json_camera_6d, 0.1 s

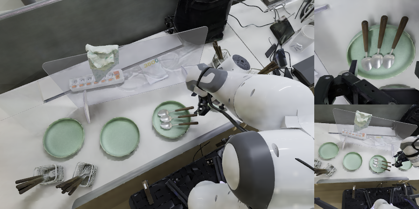R 176 0 943, -29 41 87, 6 91 -41, 89. Camera 1039, 0 -38 -92
{"arm": {"position": [0.176, 0.000, 0.943], "rotation": [0.955, 0.062, 0.289, 0.064, 0.911, -0.408], "gripper": 0.089}}

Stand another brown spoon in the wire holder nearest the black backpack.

{"arm": {"position": [0.173, 0.001, 0.942], "rotation": [0.953, 0.059, 0.299, 0.064, 0.921, -0.384], "gripper": 0.089}}
